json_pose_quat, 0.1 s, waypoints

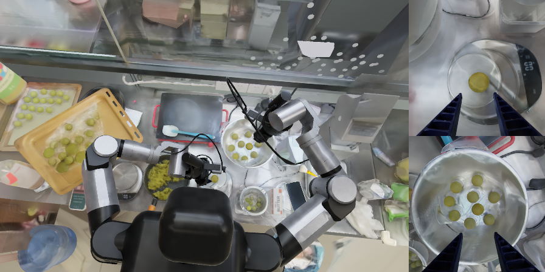R 454 -246 253, 13 21 -97, 86 -50 1, 46. L 286 -63 92, -1 -52 -85, -100 0 1, 47. Camera 73 -32 1195, 35 2 -94, 9 -100 2
{"right": {"position": [0.454, -0.246, 0.253], "rotation": [0.059, -0.860, -0.495, -0.109], "gripper": 0.046}, "left": {"position": [0.286, -0.063, 0.092], "rotation": [0.196, 0.680, -0.681, 0.188], "gripper": 0.047}}

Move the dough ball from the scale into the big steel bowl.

{"right": {"position": [0.455, -0.245, 0.252], "rotation": [0.059, -0.860, -0.495, -0.108], "gripper": 0.047}, "left": {"position": [0.314, 0.018, 0.164], "rotation": [0.194, 0.678, -0.683, 0.191], "gripper": 0.048}}
